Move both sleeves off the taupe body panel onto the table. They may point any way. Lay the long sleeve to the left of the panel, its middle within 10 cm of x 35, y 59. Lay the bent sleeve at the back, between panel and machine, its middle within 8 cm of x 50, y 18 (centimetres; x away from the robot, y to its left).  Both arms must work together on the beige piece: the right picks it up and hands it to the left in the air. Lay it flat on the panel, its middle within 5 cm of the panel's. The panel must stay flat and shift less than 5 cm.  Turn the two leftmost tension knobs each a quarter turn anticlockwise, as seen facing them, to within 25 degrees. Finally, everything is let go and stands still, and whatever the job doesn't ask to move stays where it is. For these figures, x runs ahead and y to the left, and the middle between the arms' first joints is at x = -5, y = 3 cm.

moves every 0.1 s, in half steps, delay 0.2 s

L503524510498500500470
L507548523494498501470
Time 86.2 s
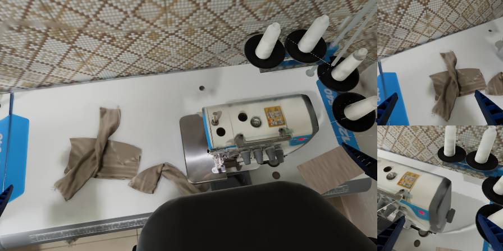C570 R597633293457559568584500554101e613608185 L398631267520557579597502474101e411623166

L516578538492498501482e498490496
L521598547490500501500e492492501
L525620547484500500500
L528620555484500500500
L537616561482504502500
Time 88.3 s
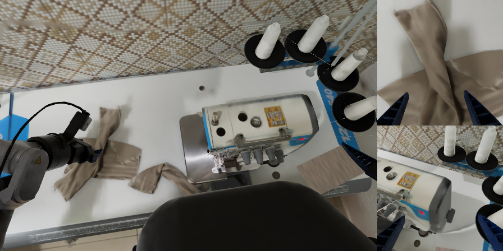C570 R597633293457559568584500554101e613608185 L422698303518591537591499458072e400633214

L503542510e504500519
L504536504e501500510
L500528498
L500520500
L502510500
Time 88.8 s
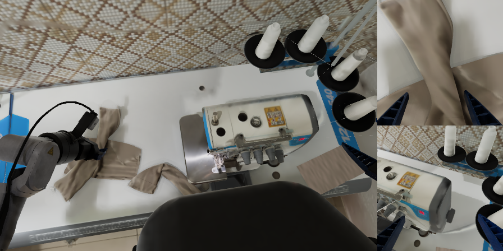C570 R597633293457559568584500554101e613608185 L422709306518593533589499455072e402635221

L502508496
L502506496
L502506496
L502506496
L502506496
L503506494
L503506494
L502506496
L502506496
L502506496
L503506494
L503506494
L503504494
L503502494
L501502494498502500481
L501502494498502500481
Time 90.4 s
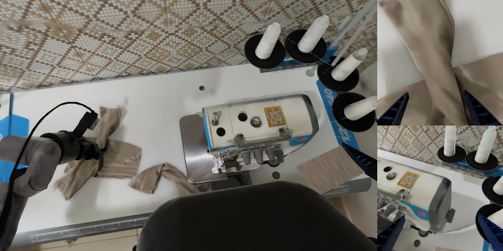C570 R597633293457559568584500554101e613608185 L422710307518592534589499455072e402635221

L501504494498500500488
L501504494
L501504494
L501502494
L500500496
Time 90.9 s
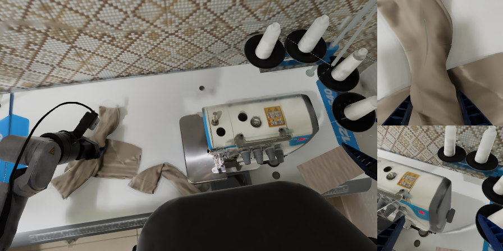C570 R597633293457559568584500554101e613608185 L422710307518592534589499454056e402635221

L500498496
L500496498
L500492498
L498494500
L498494504
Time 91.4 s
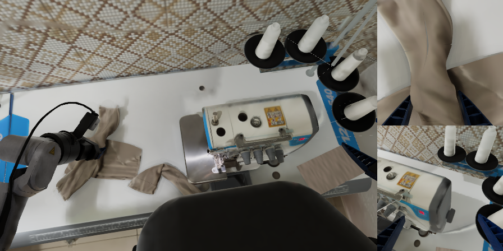C570 R597633293457559568584500554101e613608185 L423710306518593533589498454056e402635221

L498496504
L498496504
L497496506
L497494506
L500496504
L500496504
L502498504
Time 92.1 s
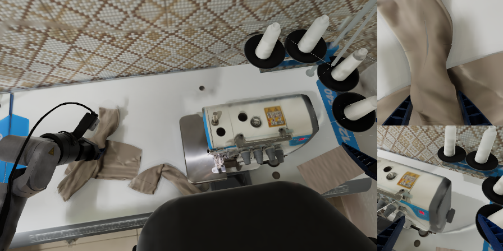C570 R597633293457559568584500554101e613608185 L422710306518593533589498454056e402635221

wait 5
L500502500
L500506500
L500506498500500500495
L500504498500500500505
hold
hold
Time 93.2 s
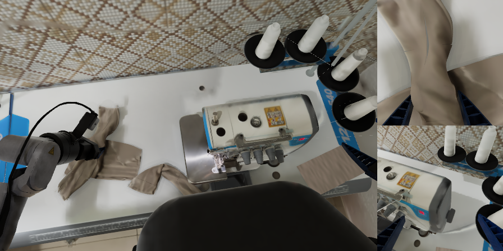C570 R597633293457559568584500554101e613608185 L422710306518592533589499455055e402635221

L502502496498500500505
L502502496
hold
hold
hold
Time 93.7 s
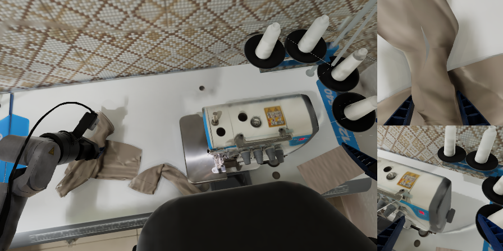C570 R597633293457559568584500554101e613608185 L422710306518593533589499455053e402635221

hold
hold
hold
hold
hold
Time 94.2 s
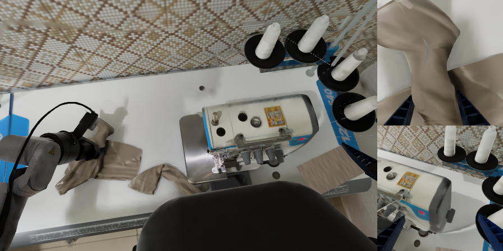C570 R597633293457559568584500554101e613608185 L422710306518593533589498455053e402635221

hold
hold
hold
hold
hold
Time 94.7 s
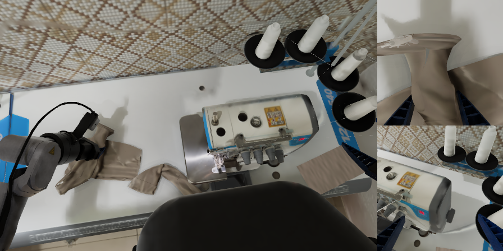C570 R597633293457559568584500554101e613608185 L422710306518593533589498455052e402635221

hold
hold
hold
hold
hold
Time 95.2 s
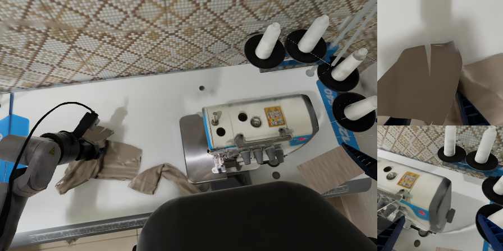C570 R597633293457559568584500554101e613608185 L422710306518593533589498455052e402635221

hold
hold
hold
L492478501502500502500
L484456500
L462450502504498502500
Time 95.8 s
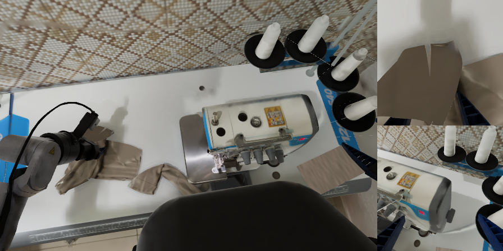C570 R597633293457559568584500554101e613608185 L422710306518593533589498455052e402635221

L446460500504492500500
L424478495506486501500
L408492496506484499500
L400500495506482499505
L400496497508480499500
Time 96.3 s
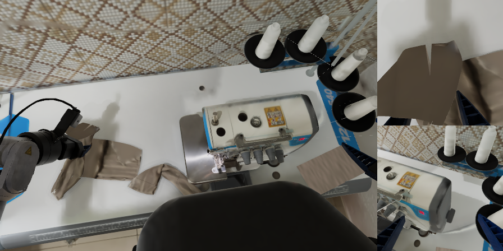C570 R597633293457559568584500554101e613608185 L411702306516592536592500460052e398630217

L402496495508480499500
L402496495508482499505
L402496495508482499500
L402496497508482499505
L408498498506484499505
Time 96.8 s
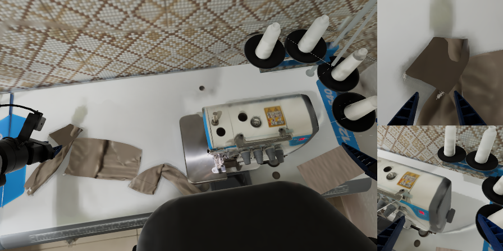C570 R597633293457559568584500554101e613608185 L387702304512589544597500475045e395628213

L413496500506486499500
L433502503506490501505
L451510503506494501500
L467520504504496500505
L471526505
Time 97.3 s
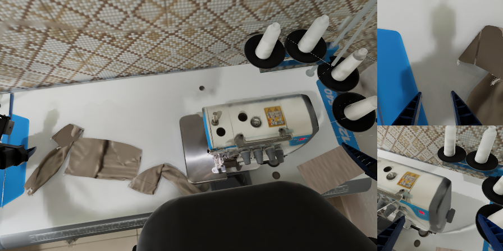C570 R597633293457559568584500554101e613608185 L367704303507587548599500485038e395626216

L483514506502498500505
L493500505
L497494506502500500505
L497496506
L498496504502500500505
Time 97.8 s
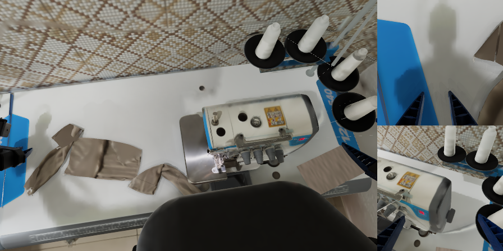C570 R597633293457559568584500554101e613608185 L363708303507587549599500487031e396627220

L498496504
L498496502500500502505
hold
L498500500500500500505
L496500498
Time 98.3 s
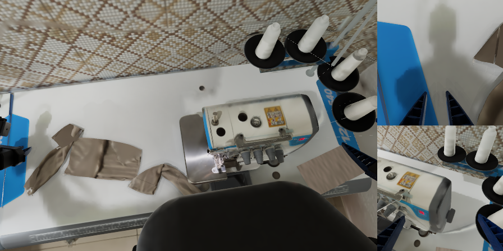C570 R597633293457559568584500554101e613608185 L363707303507587550599500487024e396627220

L498498500500500500505
L502498504
L500498502500500500505
hold
L500500500500500500505
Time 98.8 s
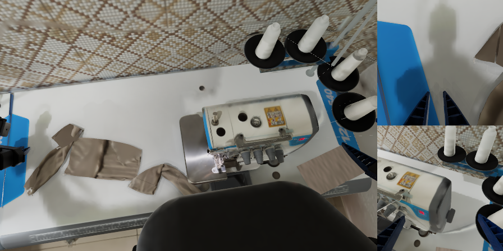C570 R597633293457559568584500554101e613608185 L363707303507587550599500487017e396627220

hold
L500500500500500500505
hold
L500500500500500500505
hold
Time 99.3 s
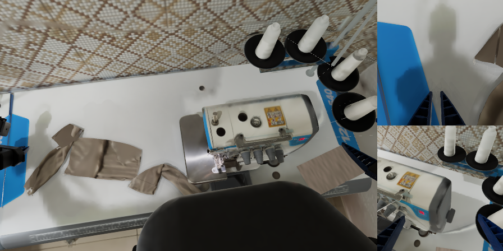C570 R597633293457559568584500554101e613608185 L363707303507587550599500487010e396627220

L500500500500500500505
hold
L500500500500500500505
hold
L500500500500500500505
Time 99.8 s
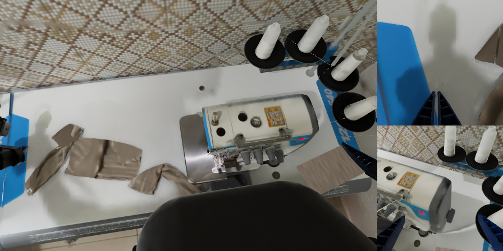C570 R597633293457559568584500554101e613608185 L363707303507587550599500487003e396627220

hold
hold
L504478496500500500540
L511456491500500500540
L531450473498514504540
L553458456492526503540
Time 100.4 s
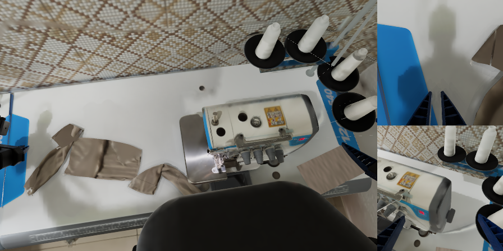C570 R597633293457559568584500554101e613608185 L364706303507587550599499487012e396627219

L568478447488534503540
L573494446487540505540
L564502451490536503526
L551502461492528501512
L527502479496514502500
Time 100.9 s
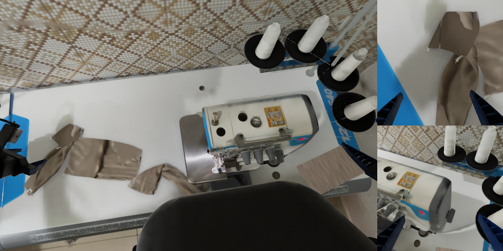C570 R597633293457559568584500554101e613608185 L378697293516590540592501462093e392622208

L509504491
L500504496
hold
hold
L497522492496502500485
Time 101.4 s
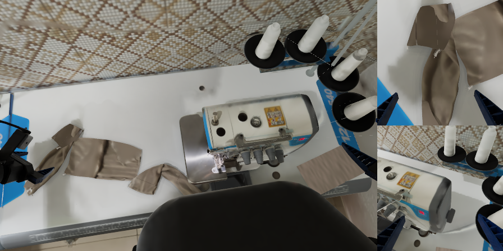C570 R597633293457559568584500554101e613608185 L383697290519591537589501454100e392621206

L494542485494504501485
L497552488494504499490
L499550492
L500542498
L502538500500500500500
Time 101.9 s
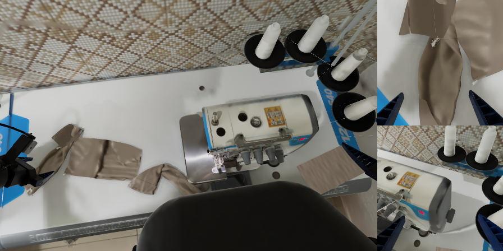C570 R597633293457559568584500554101e613608185 L382705287519593533587499451085e393623207

L504528502
L504520502
L502510502
L502504502
L504502502
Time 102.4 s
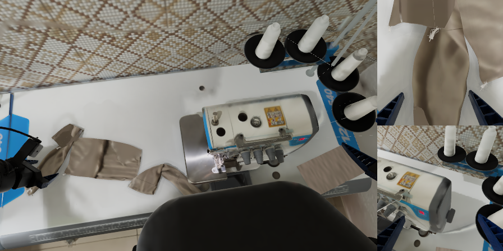C570 R597633293457559568584500554101e613608185 L381712286519593532587499451085e395627209

L504502500
L504502500
L504502500
L504502500
hold
L502504500
L502506500
L502506498
L502506496
L502506496
L502506496
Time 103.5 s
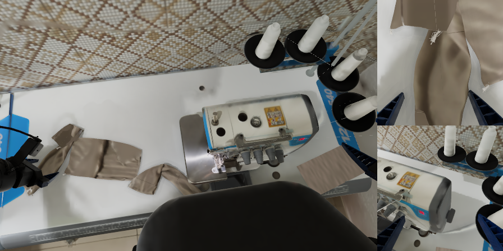C570 R597633293457559568584500554101e613608185 L382712287519592533587500451085e395627210

L502506496
L502506496
L501506494
L501506494
L501506494
L501506494
L501506494
L501506494
L501506494
L501504494498500500495
L501500494498500500495
L501500494498500500495
L501502494498502500495
L484502500498498500495
L469502507498494500495
L461502508498490500500
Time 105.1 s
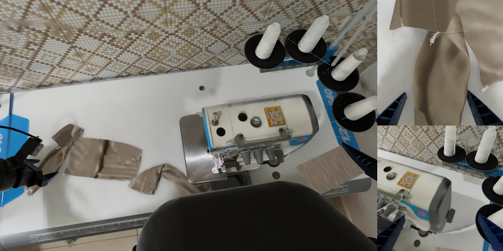C570 R597633293457559568584500554101e613608185 L381712288519592533587499451077e395627210

L461502508500488500500
L455502505500484500500
L447502502500482500500
L442502499500480500500
L442500497502478500500
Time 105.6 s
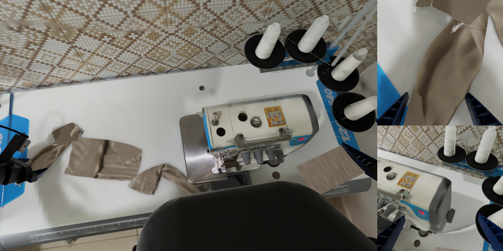C570 R597633293457559568584500554101e613608185 L371712289516592535592499461073e395626216

L446500498502480500500
L450502498502482500500
L470500501500490500500
L490500501
hold
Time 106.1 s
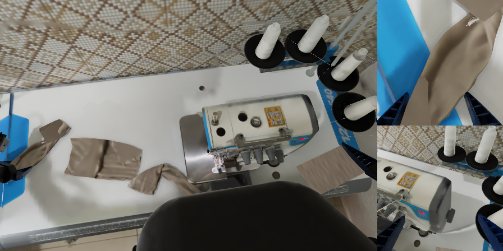C570 R597633293457559568584500554101e613608185 L358712289510592538597499476072e395625221

hold
hold
L502500500500500500495
L502500500500500500495
L500500500500500500495
L500500500500500500495
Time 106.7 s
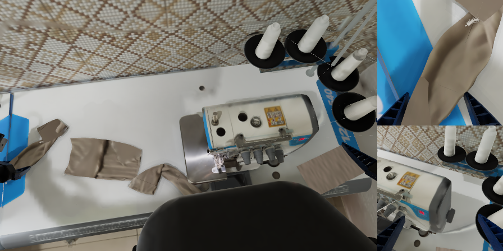C570 R597633293457559568584500554101e613608185 L357712289510592538597499477070e395624222

L500500500500500500495
L500500500500500500495
L500500500500500500495
L500500500500500500495
hold
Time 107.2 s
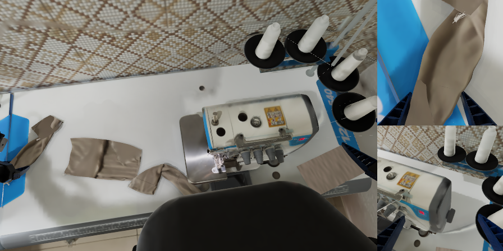C570 R597633293457559568584500554101e613608185 L358712289510592538597499477063e395624222

hold
hold
hold
L501500492500492500500
L502500484500484500500
L498502478498484500500
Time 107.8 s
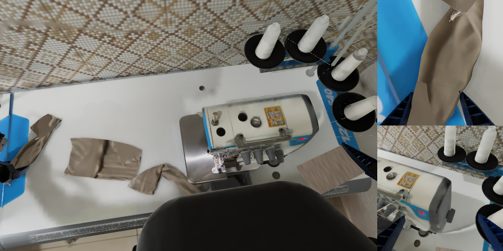C570 R597633293457559568584500554101e613608185 L358712289509592538598499478059e395625221

L497502475498484502500
L497500475498482502500
L499500474498482502500
L499500476498482502500
L498500478498484502500
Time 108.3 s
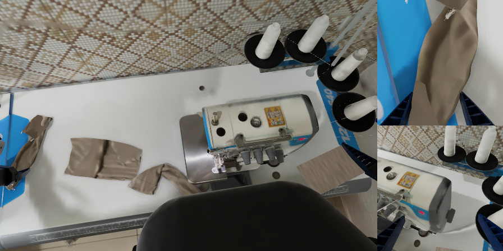C570 R597633293457559568584500554101e613608185 L359712285504592538600499494059e394625212

L498500484498492500500
L497500492
L496500496
L496500498
L496500498
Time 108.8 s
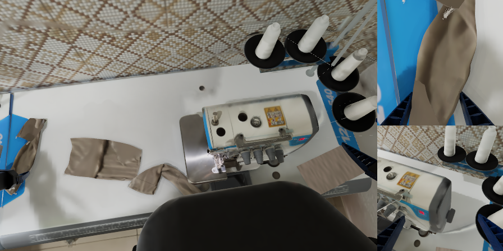C570 R597633293457559568584500554101e613608185 L359712282500593538600499502059e394625207

hold
hold
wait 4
L500500500500500500513
L500500500500500500513
L500500500500500502508
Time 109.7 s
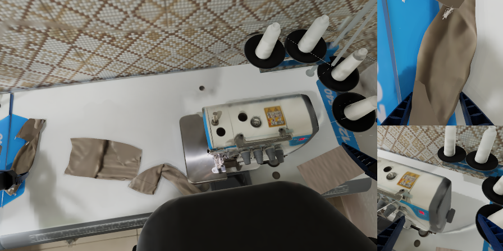C570 R597633293457559568584500554101e613608185 L358712282500593537600499502061e394625208

L500500500500500500500
hold
hold
hold
hold
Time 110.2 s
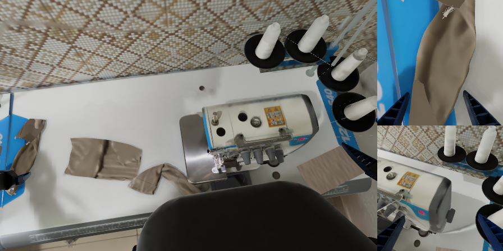C570 R597633293457559568584500554101e613608185 L358712282500593537600499502070e393625207

L504480498
L506460499
L517434494500504502477
L532420487500506502477
L575444478500514502486
L612474472500522502500
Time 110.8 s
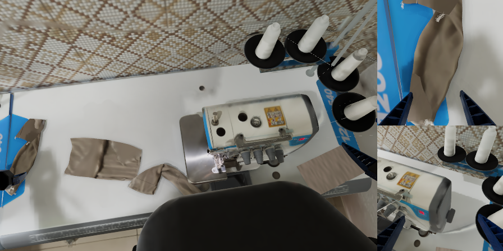C570 R597633293457559568584500554101e613608185 L362703280501593536600498502056e392621202

L634496469498526502500
L634498473498528504500
L638500473498528502500
L642502470496528502500
L642500470498528502500
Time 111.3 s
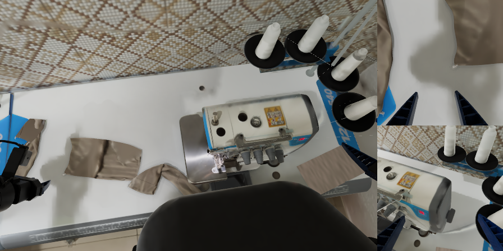C570 R597633293457559568584500554101e613608185 L390698274506594534598500482048e393616189

L642500472498528500500e517528492
L642500470498528500500e516534504
L644498476498528500500
L646496476498528500500
L645496478500528498500
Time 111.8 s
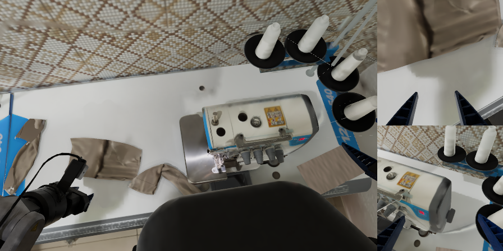C570 R597633293457559568584500554101e613608185 L425699265511595528592501460048e396622188

L641496478500528498500e518550558
L635496479498526500500e524552571
L608496484500522500500
L588494490502518498500
L545496495500508498500e494498552
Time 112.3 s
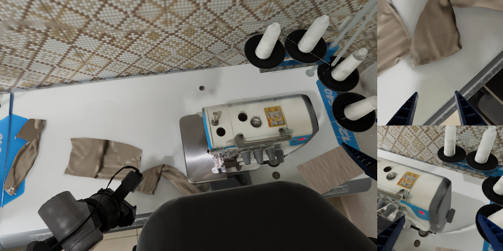C570 R597633293457559568584500554101e613608185 L458699258515596522581501441048e401634199

L514494502e491492525
L502496504
L504498502
L504498502
L502498502
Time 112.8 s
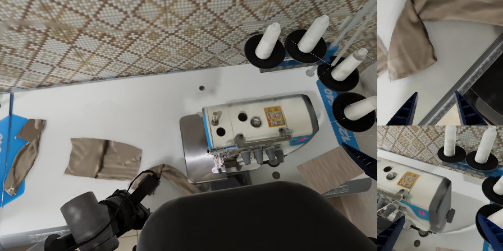C570 R597633293457559568584500554101e613608185 L466699257517596521577500437048e403637208

L502498502
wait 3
L508516505498492502500
L513532510494482503500
L515544508491478505500e512510554
L513546510493480505500e517512548
L509544505496490504500
L506540501
L502530498e496494516
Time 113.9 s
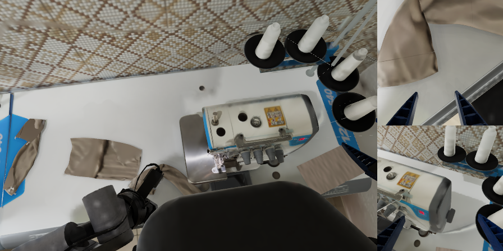C570 R597633293457559568584500554101e613608185 L469707259511598519586500450048e405639216

L500522496e490488521
L496512500
L494508497
L494508495
L494508495
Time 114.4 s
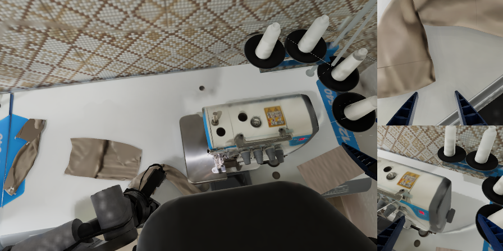C570 R597633293457559568584500554101e613608185 L470712260512598519587499450048e405638220

L494508495
L494508495
L494508495
L494508495
L494508495
L494508495
L494508495
L494508495
L494508495
L496502498
L496498500
L494498515
L494498532500504500500e489478541
L495500542502506500500e488472551
L491502543502506502500
L493502542502506500500
